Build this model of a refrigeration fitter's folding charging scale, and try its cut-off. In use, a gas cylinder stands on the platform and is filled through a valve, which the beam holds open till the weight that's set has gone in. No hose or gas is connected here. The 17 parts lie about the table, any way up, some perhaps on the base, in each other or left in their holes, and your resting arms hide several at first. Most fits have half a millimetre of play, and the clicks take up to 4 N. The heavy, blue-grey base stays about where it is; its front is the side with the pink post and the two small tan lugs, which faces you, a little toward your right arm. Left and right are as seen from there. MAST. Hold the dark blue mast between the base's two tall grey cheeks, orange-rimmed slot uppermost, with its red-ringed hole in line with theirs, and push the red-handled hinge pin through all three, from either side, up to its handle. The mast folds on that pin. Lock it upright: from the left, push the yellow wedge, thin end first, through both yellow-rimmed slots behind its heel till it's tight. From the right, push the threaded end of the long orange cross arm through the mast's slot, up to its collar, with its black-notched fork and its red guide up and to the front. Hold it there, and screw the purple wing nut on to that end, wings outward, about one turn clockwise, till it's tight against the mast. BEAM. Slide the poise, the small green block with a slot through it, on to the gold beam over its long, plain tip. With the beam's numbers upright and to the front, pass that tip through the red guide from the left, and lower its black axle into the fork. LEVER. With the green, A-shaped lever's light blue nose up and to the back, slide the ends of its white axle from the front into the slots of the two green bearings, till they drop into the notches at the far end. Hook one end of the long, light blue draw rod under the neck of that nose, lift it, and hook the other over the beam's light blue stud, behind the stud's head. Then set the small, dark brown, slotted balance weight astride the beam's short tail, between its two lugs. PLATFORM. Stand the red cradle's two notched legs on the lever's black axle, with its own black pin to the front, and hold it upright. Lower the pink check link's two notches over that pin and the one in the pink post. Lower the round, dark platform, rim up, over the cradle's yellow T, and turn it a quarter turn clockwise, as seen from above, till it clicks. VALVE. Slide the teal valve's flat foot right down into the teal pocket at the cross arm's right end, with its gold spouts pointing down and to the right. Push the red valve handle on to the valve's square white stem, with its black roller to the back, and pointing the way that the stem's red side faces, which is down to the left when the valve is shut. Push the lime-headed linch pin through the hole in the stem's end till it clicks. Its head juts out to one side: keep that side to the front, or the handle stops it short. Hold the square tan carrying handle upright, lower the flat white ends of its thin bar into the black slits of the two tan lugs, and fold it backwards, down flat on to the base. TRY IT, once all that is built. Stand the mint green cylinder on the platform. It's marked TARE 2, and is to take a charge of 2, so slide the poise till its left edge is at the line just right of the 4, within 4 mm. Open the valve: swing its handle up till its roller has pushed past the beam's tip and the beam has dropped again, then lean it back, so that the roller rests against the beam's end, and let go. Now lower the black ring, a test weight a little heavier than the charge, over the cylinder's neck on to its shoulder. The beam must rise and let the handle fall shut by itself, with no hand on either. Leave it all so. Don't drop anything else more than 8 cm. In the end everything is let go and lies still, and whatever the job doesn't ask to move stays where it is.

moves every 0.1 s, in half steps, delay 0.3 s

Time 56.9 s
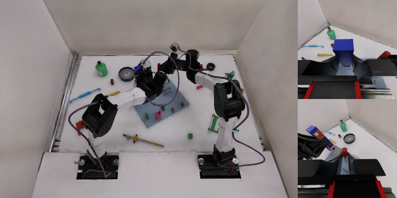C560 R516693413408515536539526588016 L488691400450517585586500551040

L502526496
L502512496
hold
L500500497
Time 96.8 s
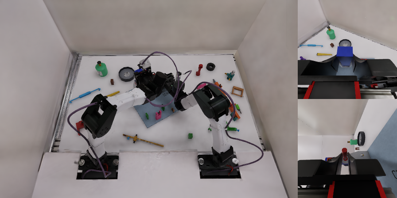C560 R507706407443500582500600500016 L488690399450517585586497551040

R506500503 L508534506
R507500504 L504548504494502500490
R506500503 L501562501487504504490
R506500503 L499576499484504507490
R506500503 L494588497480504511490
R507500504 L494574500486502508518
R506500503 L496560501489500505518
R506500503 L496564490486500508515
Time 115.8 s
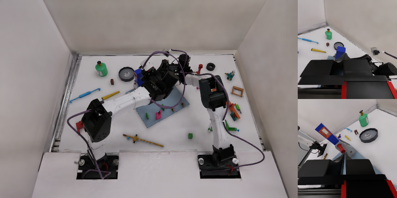C560 R506706407400500497497552585002 L496671390447509584579469553000

R515508513
R508512506
R500514503
R497514500
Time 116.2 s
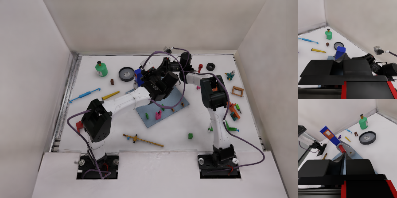C560 R508703409400499496496549587002 L496671390447509584579469553000

R496514498
R496512498
R497512500
R499512501
R499512501
R499512501
R500512500
R500512500
R500512500
R500512500
R500510500
R500510500
R500508500
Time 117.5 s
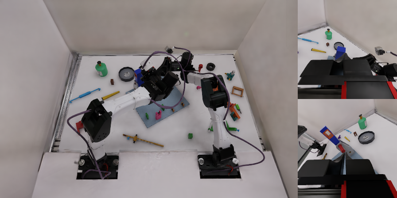C560 R509703410400499497497549587002 L496671390447509584579469553000

hold
hold
hold
hold
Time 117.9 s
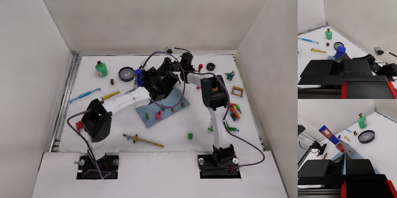C560 R509704410400499497497550586002 L496671390447509584579469553000

L487500504486510500540
L474502508473522501540
L450486508463532499536
L422464505461540496506
L405440496465548492500
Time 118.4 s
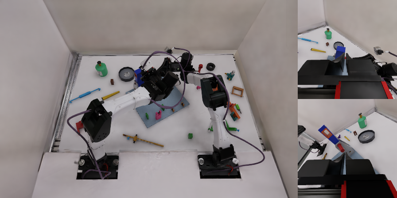C560 R509704410400499497497551586002 L497672391449511585580469551022

L404434486471556492500
L413442469479564498500
L423454460484570504500
L439466450493570510500
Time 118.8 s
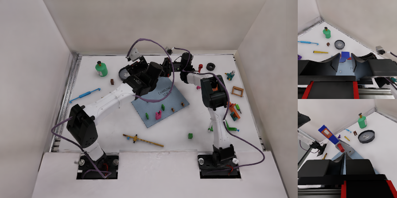C560 R509704410400499497497551586002 L483663392466528590586470542042

L455468446500568511500
L477476453504558513500
L482478449511558514500
L482478443516558520500
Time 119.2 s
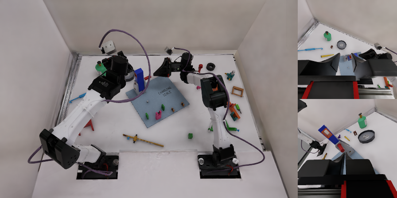C560 R509704410400499497497551586002 L468656387487532594593470523042

L476486437519558526500
L484476436526558528500
L493492446522556535500
L497514456516554540500
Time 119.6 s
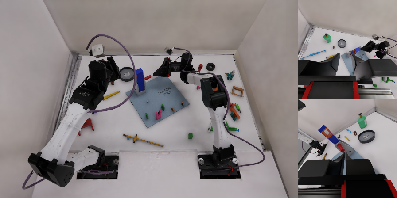C560 R509704410400499497497551586002 L460653377508529595597476499042

L499538479504550545500
L497554494496546545500
L497566508489544546500
L494574514485544545500
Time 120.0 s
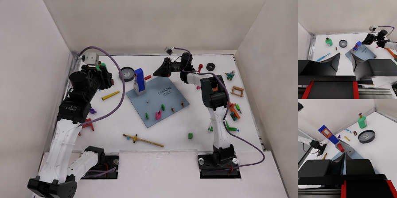C560 R509704410400499497497551586002 L455652370523525594597491479042

L491580517480544540500
L490578518479544539500
L488570517482548533500
L488558514486552529500
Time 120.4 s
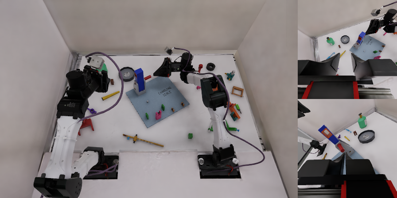C560 R509704410400499497497551586002 L453661371530537588594506465042

L486558511488554522500
L487564510487558518500
L487568507488562511500
L489568505490564504500
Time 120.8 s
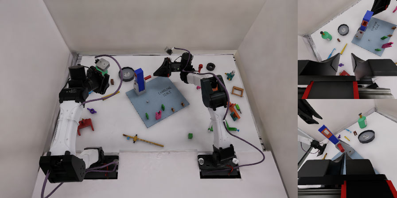C560 R509704410400499497497551586002 L449676375537556574585513448042

L487566504495564494500
L487564501499566484500
L486560502508562473500
L484558504515558464500
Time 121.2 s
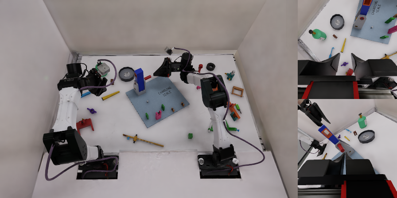C560 R509704410400499497497551586002 L443690378548567557570510429042

L500530500518542467500
L498524504525534463500
L495518510530526458500
L494512511528520460500
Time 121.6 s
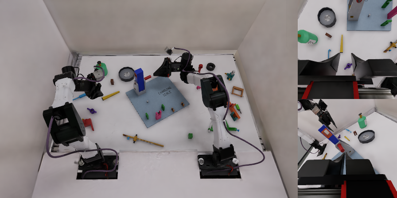C560 R509704410400499497497551586002 L437704379565565540552500415042

L481526512528510457500
L483518511530506458500
L484510515531502460500
L483508514525496465500
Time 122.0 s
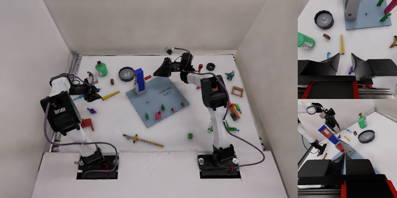C560 R509704410400499497497551586002 L433712380577553536543500410042

L488502508519494471500
L490494507515492475500
L491492505511492476500
L494492505508492479500
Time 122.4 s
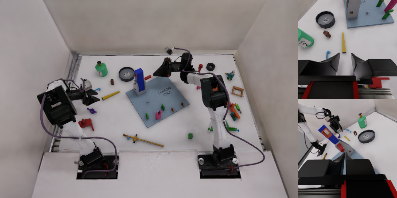C560 R509704410400499497497551586002 L428721382583539539542502409042

L494490505506492480500
L496488504506492480500
L494488505505492482500
L494490503503490480500
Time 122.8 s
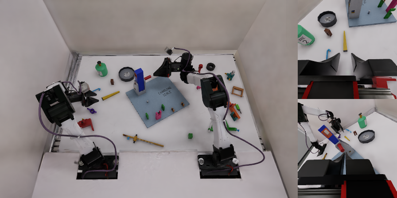C560 R509704410400499497497551586002 L426723382584535541543501410042

L497486503505492482500
L500482503505492482500
L503478503505494485500
L504476502505494485500
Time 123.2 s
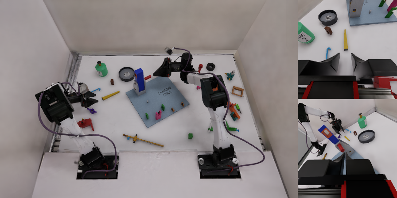C560 R509704410400499497497551586002 L424725382584533542544501410042

L504476502503494486500
L504476502503492486500
L503480503503494486500
L503484503503494489500
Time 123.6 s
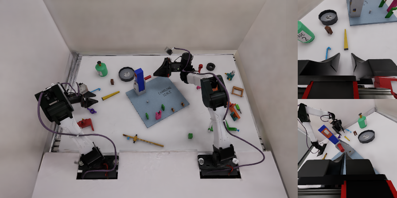C560 R509704410400499497497551586002 L424725382585532542544501410042

L504490502502496493500
L503496500
hold
hold
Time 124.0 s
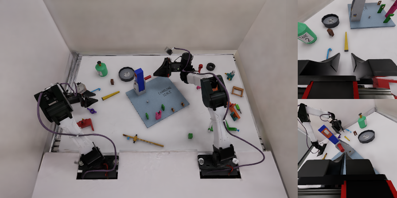C560 R509704410400499497497551586002 L424723382585527545547499412042

L502504496
L502504496
hold
hold
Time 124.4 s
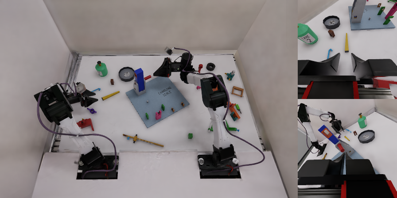C560 R509704410400499497497551586002 L424722383585526546547499412042

hold
hold
hold
hold
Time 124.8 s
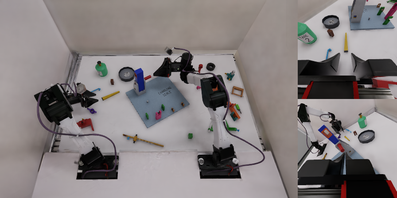C560 R509704410400499497497551586002 L425723382585526546548498412042

L505508509
L512520519501498504500
L518526519500498506500
L521524519503498506500
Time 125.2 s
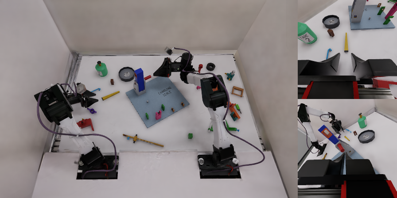C560 R509704410400499497497551586002 L424723382585526546548499412042

L521522522504500504500
L518522519
L514518517
L512516516
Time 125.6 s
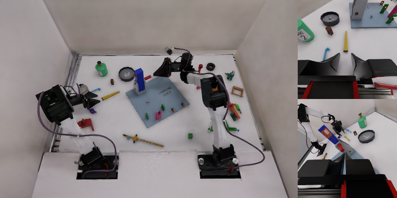C560 R509704410400499497497551586002 L427727383584527547550497413042

L512510519
L511506517
L512506513
L512506513
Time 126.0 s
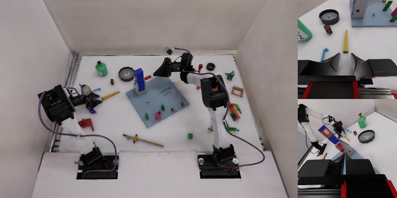C560 R509704410400499497497551586002 L428731384583528548550498414042

L515508508
L520508506503504500500
L515506505
L511500506
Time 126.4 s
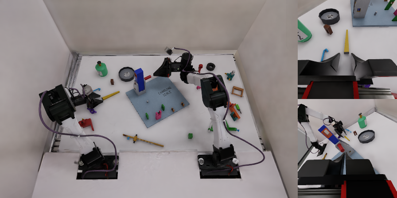C560 R509704410400499497497551586002 L429732385583528548550498414042

L510500505
L508500503
L508500503
L508500503
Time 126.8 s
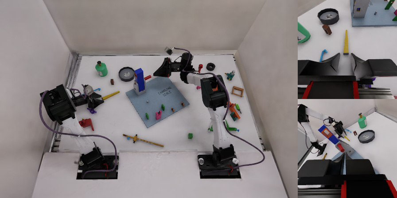C560 R509704410400499497497551586002 L430733386583528548550499413042

L508500503
L506500503
hold
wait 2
L500500500500500500460
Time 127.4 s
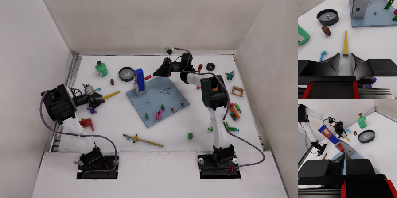C560 R509704410400499497497551586002 L431733386584528547549499413042

L500500500500500500460
L500500500500500500471
L500500500500500500482
L500500500500500500482
